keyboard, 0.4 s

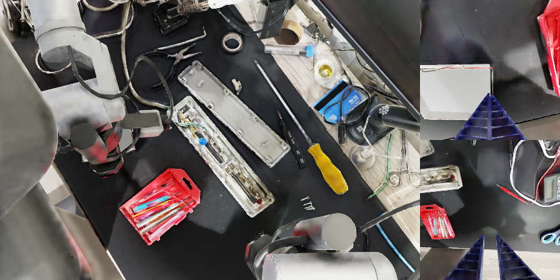R 84 795 -10, -8 99 7, 55 10 -83, 21. L -193 934 215, 0 100 0, 25 0 -97, 2. Camera 951, 0 97 25, 100 0 0

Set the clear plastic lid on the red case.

R> a4 r2 w13 i4 e2 j5 z9 L> d2 r47 l1 x2
